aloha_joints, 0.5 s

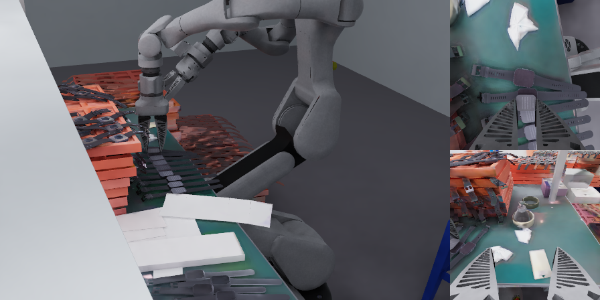R joints -114 -38 25 -152 92 -62 -56, 190 -288 123, 75 -1 -66, -1 -100 0, 119. L joints -10 0 116 -65 -38 44 -60, 277 -45 39, 1 0 -100, -97 24 -1, 37. Base. Camera 741 1810 813, -33 -86 -38, -93 36 0
[-0.182, -0.005, 2.028, -1.140, -0.655, 0.759, -1.040, 0.30, -1.993, -0.663, 0.434, -2.647, 1.599, -1.086, -0.979, 0.99, 0.000, 0.000, 0.000]

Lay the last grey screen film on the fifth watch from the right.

[-0.159, -0.038, 2.026, -1.093, -0.655, 0.759, -1.043, 0.27, -1.993, -0.663, 0.434, -2.647, 1.599, -1.086, -0.979, 0.99, 0.000, 0.000, 0.000]
